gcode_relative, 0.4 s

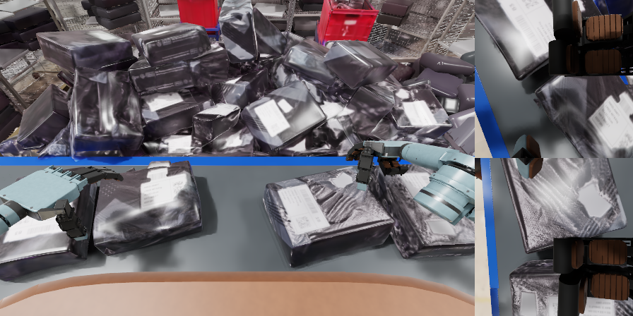R 454 -369 194, -52 13 -84, -72 46 52, 144, tips -79 -43 124, -125 -203 92, -100 -216 87, -14 -82 62, 5 -92 53. L 333 377 211, -20 5 -98, 98 4 -20, 146, tips -81 47 121, -118 210 87, -92 222 82, -12 83 61, 8 92 53. Base. Head 0 49. Camera 60 2 723, 66 0 -75, 0 -100 0

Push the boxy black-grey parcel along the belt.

T1 G91 G1 X24.8 Y17.5 Z7.7 A-5.6 B9.4 C8.9 S144.7
T1 M100 (index) 0.6 0.8 0.9
T2 G91 G1 X0.0 Y0.0 Z0.0 A0.0 B0.0 C0.0 S146.7
M100 (base) 0.1 0.0 0.0
